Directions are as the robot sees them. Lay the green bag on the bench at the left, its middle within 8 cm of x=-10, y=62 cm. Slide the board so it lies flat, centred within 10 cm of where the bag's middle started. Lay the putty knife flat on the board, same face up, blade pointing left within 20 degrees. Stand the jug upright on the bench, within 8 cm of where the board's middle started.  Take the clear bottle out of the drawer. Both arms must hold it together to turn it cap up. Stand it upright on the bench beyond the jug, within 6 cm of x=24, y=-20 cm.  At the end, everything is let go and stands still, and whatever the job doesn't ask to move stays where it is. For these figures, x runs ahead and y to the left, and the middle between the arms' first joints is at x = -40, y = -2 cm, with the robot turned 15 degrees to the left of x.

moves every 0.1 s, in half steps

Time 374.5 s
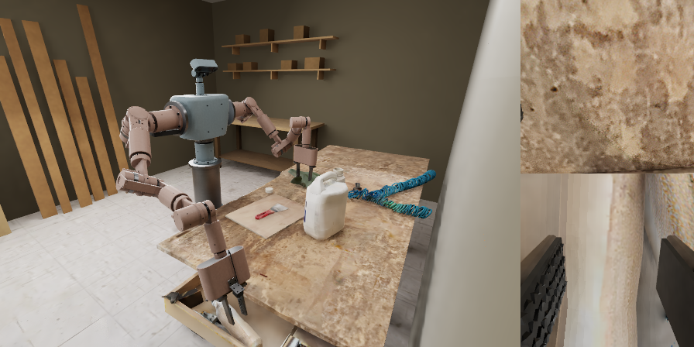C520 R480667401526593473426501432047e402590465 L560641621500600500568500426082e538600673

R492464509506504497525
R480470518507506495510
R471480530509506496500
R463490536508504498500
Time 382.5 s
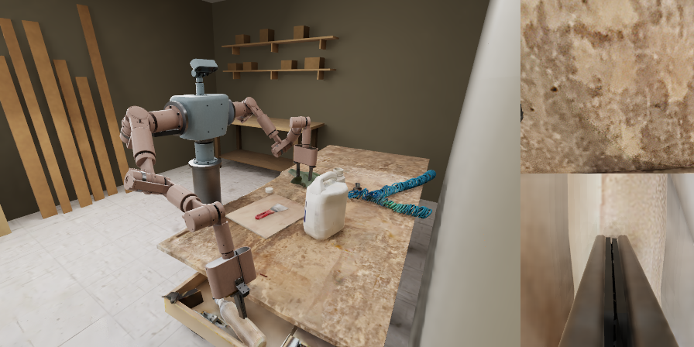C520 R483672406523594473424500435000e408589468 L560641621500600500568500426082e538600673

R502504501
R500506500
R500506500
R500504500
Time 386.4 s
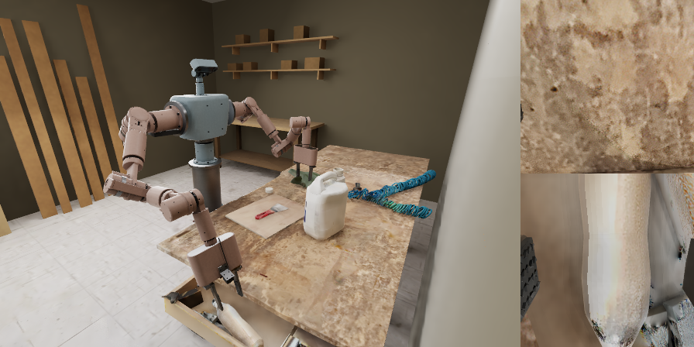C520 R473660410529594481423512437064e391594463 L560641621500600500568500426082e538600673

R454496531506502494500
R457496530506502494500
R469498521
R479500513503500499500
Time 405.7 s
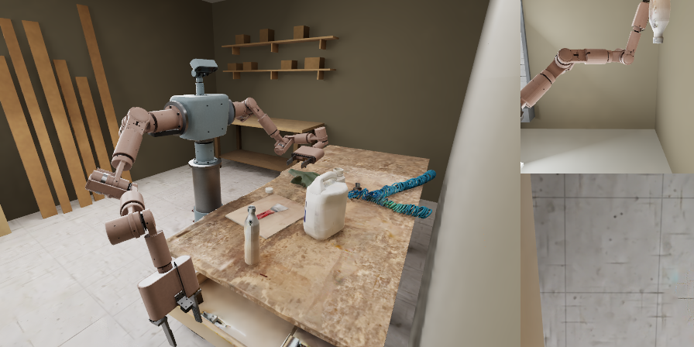C520 R446667387525595483443500418081e384590457 L540607584439517423578499438082e539601695

R502566508
R506556510
R508536514
R511520518
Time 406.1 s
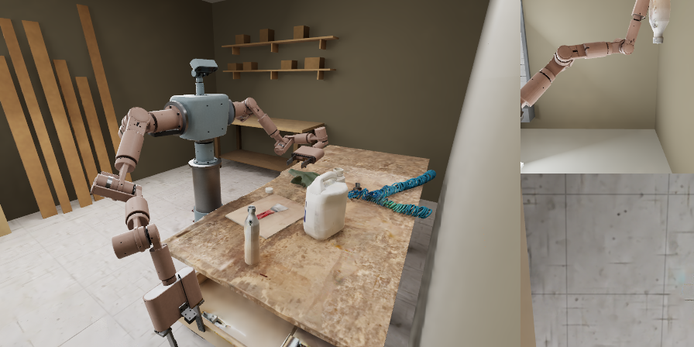C520 R447677389525595483443500418081e385592459 L540607584439517423578499438082e539601695

R509510517
R510504515
R508502514
R510502515
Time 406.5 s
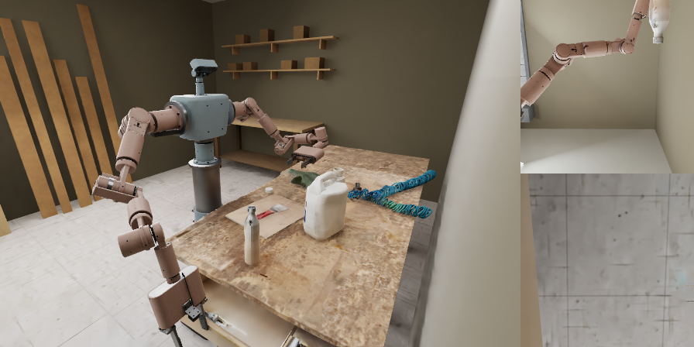C520 R449678391525595482443500418081e385594460 L540607584439517423578499438082e539601695

R510502515
R508500514
R506502510
R504502509
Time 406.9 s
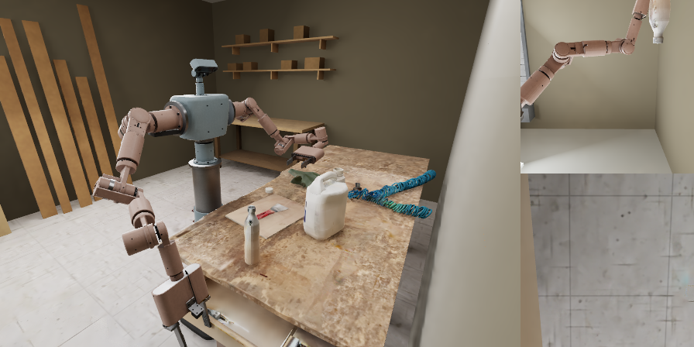C520 R450678393525595482443500418081e385596461 L540607584439517423578499438082e539601695

R501500505
hold
hold
hold
R498494499
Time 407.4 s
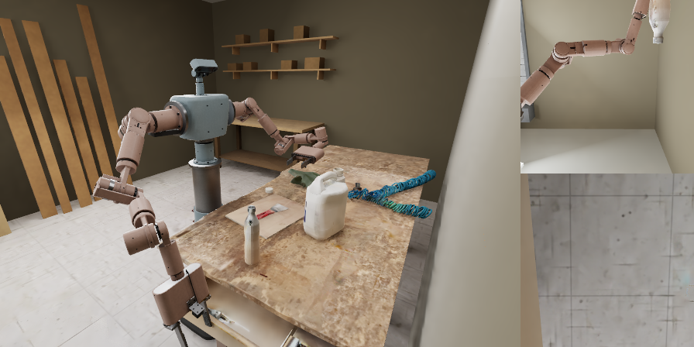C520 R451678394525595482443500418081e384596461 L540607584439517423578499438082e539601695

R498484496
R492458493
R488436493
R488412505501502498500
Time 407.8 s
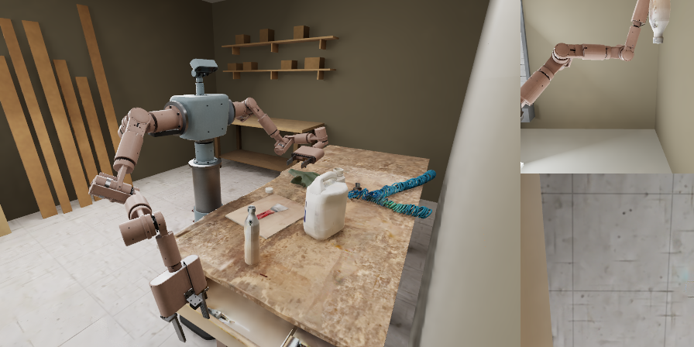C520 R449671394525596484443500418081e383595460 L540607584439517423578499438082e539601695

R488398516506502497500
R490392533517504491500
R494388550527510486500
R495388560532512481500
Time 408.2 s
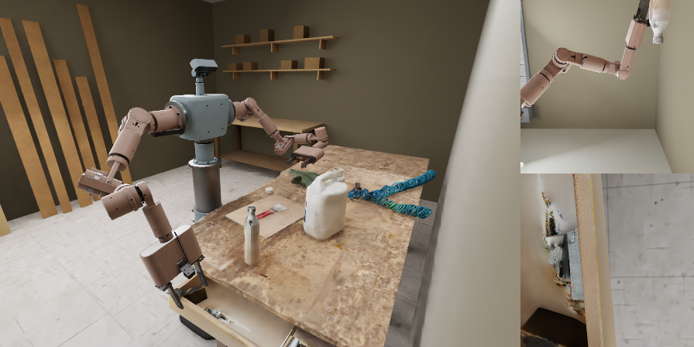C520 R448645405532595498439519423081e377589455 L540607584439517423578499438082e539601695

R496388562534512481500
R498390566535512479500
R502390568535514479500
R515400574537512480500
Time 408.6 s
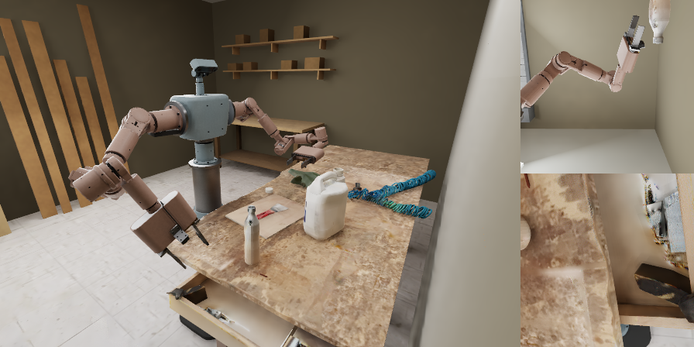C520 R449622420547586519437548439081e375586453 L540607584439517423578499438082e539601695

R527412581538512478500
R543422590541514478500e535530520
R551428595542514476500e547542530
R556428598543512474500
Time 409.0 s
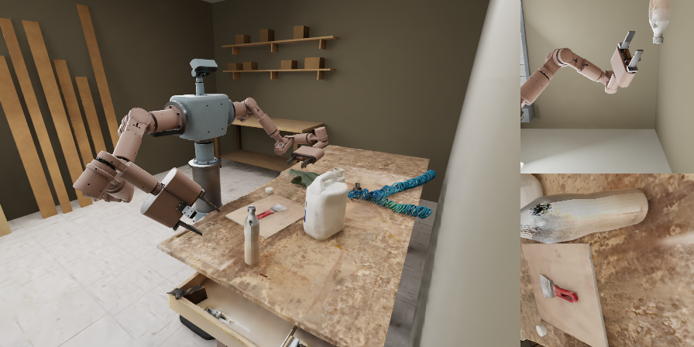C520 R458605439563568537441573466081e382592457 L540607584439517423578499438082e539601695

R555430597542512476500
R555430597542514476500
R555430597540514475500
R565440591523504472500
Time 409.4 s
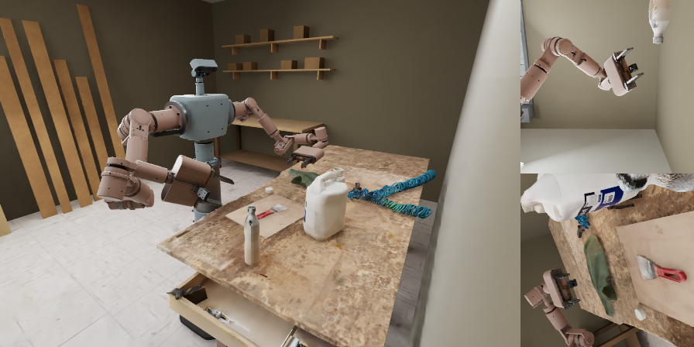C520 R469590459577543547454589494081e394602468 L540607584439517423578499438082e539601695

R575450585506496469500
R593466575478484466500
R607480567452476463500
R613484564444474465500
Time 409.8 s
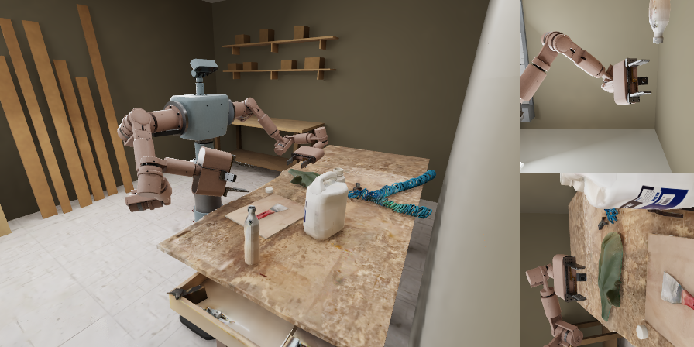C520 R489584474580533549481593469081e405605478 L540607584439517423578499438082e539601695

R615484560441472463500
R615484560441472463500
R615486560441472463500
R615486560441472463500
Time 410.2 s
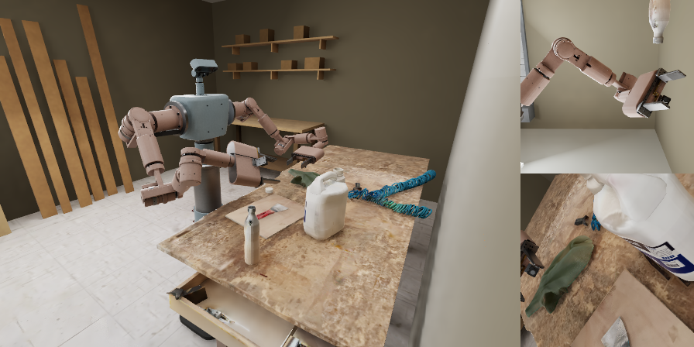C520 R511581485579534551512572432081e414601482 L540607584439517423578499438082e539601695

R614486559442472464500
R614484562441472463500
R614482562441472463500
R609484559444474465500
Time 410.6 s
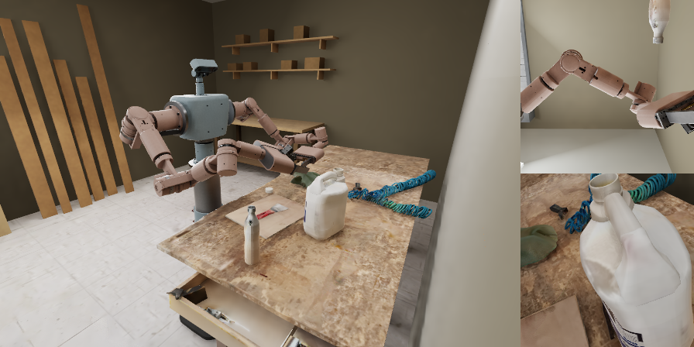C520 R538579499578536552547521414081e426590487 L540607584439517423578499438082e539601695

R606484557446476466500
R576486540462482478500
R545490526479490488500
R521494512490496494500
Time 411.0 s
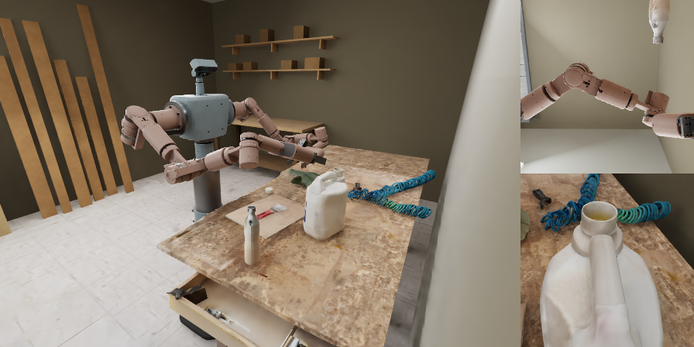C520 R552577506578537551558491419081e434581490 L540607584439517423578499438082e539601695

R505498503
R501498498
hold
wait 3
R508516502498498499475
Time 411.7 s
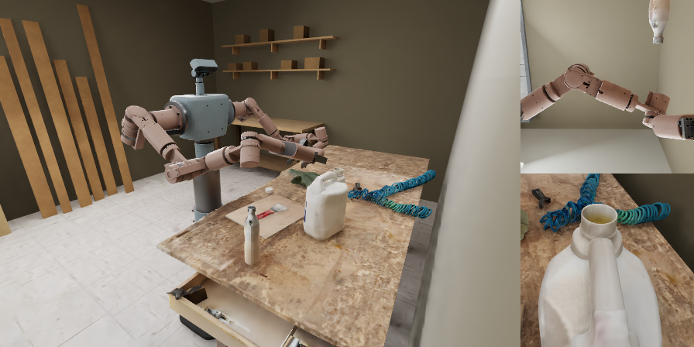C520 R553577506577537551558490419074e434580491 L540607584439517423578499438082e539601695

R515530506498496499475
R526554515499496497490
R536574521498496496500
R539568525
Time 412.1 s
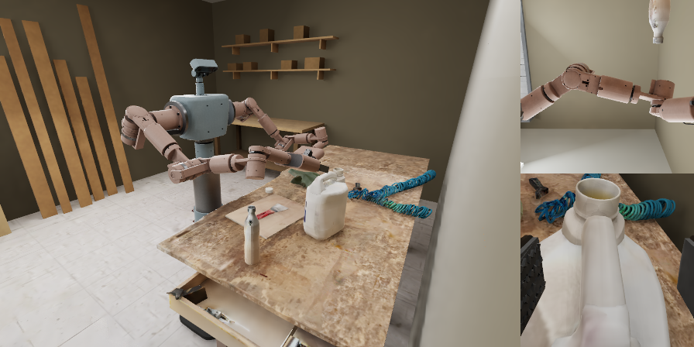C520 R559589509577536553560487421058e436580494 L540607584439517423578499438082e539601695

R537552528500498500500
R534538529
R533526526
R526520522
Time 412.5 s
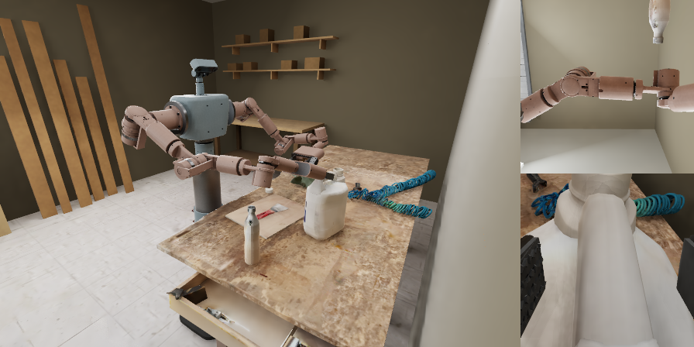C520 R566597514576537553561486422058e439577498 L540607584439517423578499438082e539601695

R521516519
R515512511
R508506507
R505500503
